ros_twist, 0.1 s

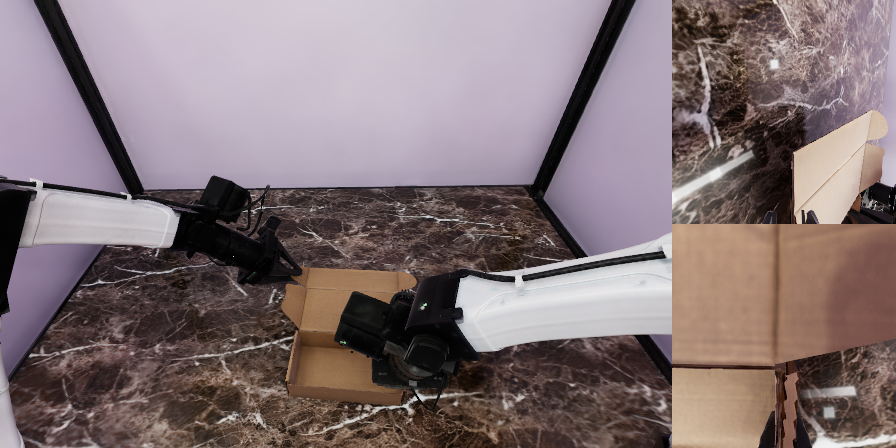R 190 -99 34, 36 -3 -93, -10 -100 0, 8. L 360 88 74, 10 -76 -65, -6 -65 75, 12. Camera -87 1 580, 76 0 -65, 0 -100 -1

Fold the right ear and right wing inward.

right_twist: {linear: {x: 0.000, y: 0.000, z: 0.000}, angular: {x: 0.00, y: 0.00, z: 0.00}}
right_gripper: {position: 0.003}
left_twist: {linear: {x: 0.000, y: 0.000, z: -0.005}, angular: {x: -0.01, y: 0.01, z: 0.02}}
left_gripper: {position: 0.008}
